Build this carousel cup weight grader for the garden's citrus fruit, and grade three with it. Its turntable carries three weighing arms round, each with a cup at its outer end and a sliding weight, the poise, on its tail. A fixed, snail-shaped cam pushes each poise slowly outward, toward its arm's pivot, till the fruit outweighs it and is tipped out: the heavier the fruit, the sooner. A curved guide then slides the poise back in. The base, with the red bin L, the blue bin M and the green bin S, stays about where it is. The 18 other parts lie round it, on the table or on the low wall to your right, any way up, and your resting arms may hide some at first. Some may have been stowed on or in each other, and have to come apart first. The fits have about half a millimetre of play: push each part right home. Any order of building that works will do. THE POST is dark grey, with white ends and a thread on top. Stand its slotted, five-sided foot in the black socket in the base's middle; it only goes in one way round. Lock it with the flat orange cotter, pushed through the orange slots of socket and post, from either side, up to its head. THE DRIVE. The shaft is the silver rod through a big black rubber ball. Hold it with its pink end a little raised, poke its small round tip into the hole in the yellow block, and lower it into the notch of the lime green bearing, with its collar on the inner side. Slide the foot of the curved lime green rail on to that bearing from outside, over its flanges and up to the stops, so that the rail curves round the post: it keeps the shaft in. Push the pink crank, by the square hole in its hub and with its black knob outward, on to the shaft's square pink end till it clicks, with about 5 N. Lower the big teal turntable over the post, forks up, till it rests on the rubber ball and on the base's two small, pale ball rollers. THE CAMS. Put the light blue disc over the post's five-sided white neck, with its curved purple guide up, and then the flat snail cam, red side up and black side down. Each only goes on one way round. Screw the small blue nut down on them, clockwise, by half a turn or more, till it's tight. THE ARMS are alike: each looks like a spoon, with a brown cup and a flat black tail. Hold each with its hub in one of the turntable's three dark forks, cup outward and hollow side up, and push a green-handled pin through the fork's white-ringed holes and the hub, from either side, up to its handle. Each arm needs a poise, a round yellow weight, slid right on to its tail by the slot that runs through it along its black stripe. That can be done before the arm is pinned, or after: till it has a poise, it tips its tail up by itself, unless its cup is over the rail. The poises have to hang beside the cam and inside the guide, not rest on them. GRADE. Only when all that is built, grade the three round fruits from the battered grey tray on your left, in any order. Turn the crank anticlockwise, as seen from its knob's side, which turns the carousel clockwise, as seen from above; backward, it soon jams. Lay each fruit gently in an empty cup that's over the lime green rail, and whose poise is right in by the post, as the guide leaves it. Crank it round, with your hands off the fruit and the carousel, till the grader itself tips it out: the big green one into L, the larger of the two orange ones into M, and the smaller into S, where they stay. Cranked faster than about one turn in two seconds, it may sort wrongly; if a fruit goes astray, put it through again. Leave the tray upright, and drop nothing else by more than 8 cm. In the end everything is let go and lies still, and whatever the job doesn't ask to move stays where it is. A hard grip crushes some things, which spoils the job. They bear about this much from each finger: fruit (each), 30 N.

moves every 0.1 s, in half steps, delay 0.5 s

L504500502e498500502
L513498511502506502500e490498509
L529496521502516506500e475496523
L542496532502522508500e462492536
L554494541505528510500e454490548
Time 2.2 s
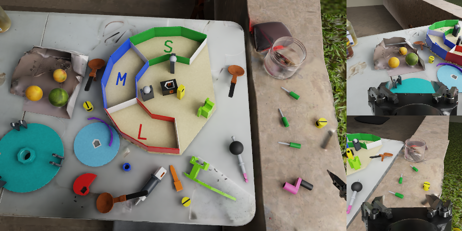C569 R605688289473559576595503532088e593655148 L380685300531559575592500462088e381649157

L570494546505534514500e449488559
L586496546505540516500e442486573
L602496547507548516500e440482585
L612498542507552518500e439478599
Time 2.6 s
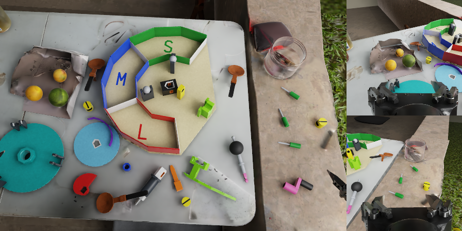C569 R605688289473559576595503532088e593655148 L384685303534559573589503455088e378649160

L620502536507556520500e442474611
L631504529509560522500e448470622
L635510517509564524500e457466632
L640516501509568524500e467464641
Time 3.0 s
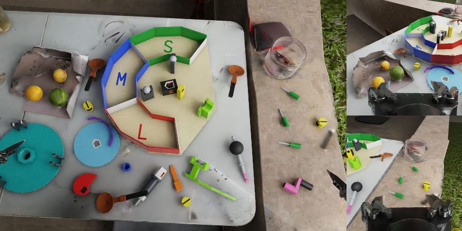C569 R605688289473559576595503532088e593655148 L396684311544560567577513438088e369646170

L639522489509570524500e481460647
L633528475509572526500e494456652
L626534462511576529500e510456657
L618536454511576529500e526452656
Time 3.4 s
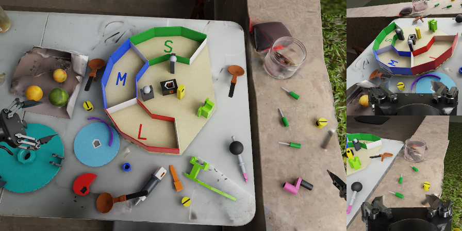C569 R605688289473559576595503532088e593655148 L424684319560566546537528412088e356640197

L603542445510576531500e542448654
L589546438510578531500e557450647
L575548436508576530500e571452642
L561548437508576530500e583454632
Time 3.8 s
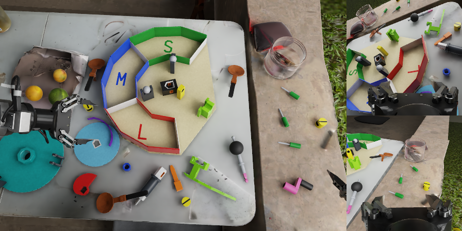C569 R605688289473559576595503532088e593655148 L452689315563575519483537409088e353632227

L547548440510574531500e594456619
L535546446511572529500e601458605
L525544449509568528500e605462593
L516542457511564529500e610466582
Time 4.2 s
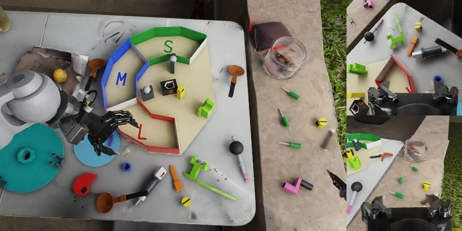C569 R605688289473559576595503532088e593655148 L473698304548587493430534437088e362622257

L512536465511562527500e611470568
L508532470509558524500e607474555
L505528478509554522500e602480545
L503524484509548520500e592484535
